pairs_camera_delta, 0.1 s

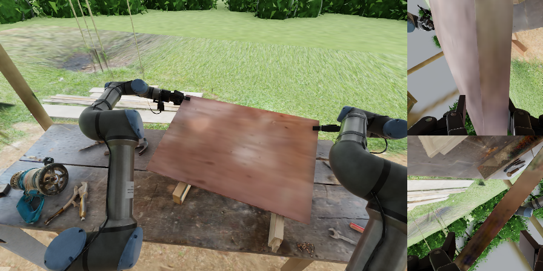R 549 -38 941, -86 -4 51, -51 8 -86, 72. L -94 -214 1162, 98 20 7, -14 35 93, 42. Camera 844, 0 -76 -65

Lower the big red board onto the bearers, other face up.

R: position x=+2 y=+9 z=+13 rotation rx=-1.0 ry=-0.2 rz=+0.1 grip=-1 | L: position x=+4 y=+4 z=+11 rotation rx=-1.0 ry=-0.6 rz=+0.5 grip=-1
